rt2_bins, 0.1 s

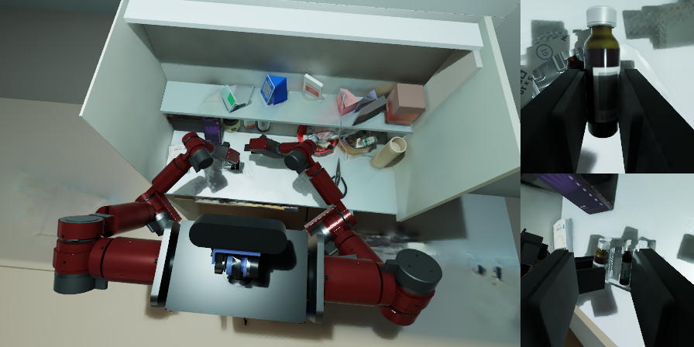R 478 30 133, 22 74 -63, 16 -67 -73, 30. L 452 112 78, 19 -39 -90, -27 -90 34, 17. Camera -30 -34 1184, 36 2 -93, 9 -100 2

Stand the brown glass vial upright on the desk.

0 128 129 128 128 128 128 156 130 126 130 123 121 123 212
